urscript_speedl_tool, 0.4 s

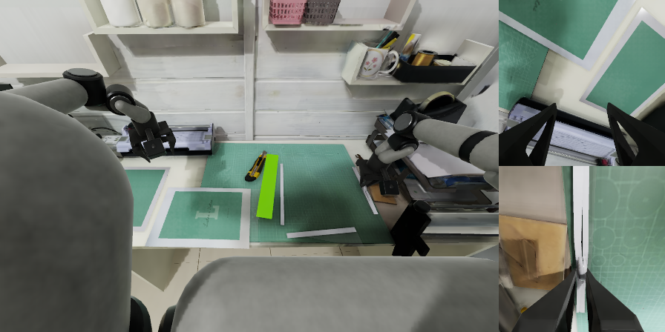R 412 530 424, 1 100 -1, -100 1 4, 12. L -275 398 433, 1 100 -1, -87 1 -49, 67. Base. Camera 547, 0 72 70, 100 0 0

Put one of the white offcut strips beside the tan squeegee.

speedl(in_tool([-0.006, 0.011, -0.001, -0.05, -0.02, 0.02]), a=5) # right
rq_move(180) # right
speedl(in_tool([-0.001, 0.002, -0.002, 0.00, 0.00, 0.00]), a=5) # left
rq_move(63) # left
set_base([0.000, 0.000, 0.000])
